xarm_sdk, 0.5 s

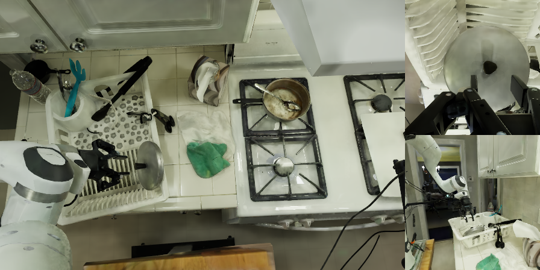R 412 118 167, 7 -54 -84, 99 14 -1, 46. Camera 254 -98 975, 28 -2 -96, -8 -100 0
arm.set_servo_cartesian([412.1, 117.7, 166.8, -179.5, 33.0, 98.3])
arm.set_gripper_position(439)

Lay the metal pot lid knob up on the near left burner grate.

arm.set_servo_cartesian([413.0, 101.8, 139.5, -180.1, 32.9, 98.6])
arm.set_gripper_position(435)
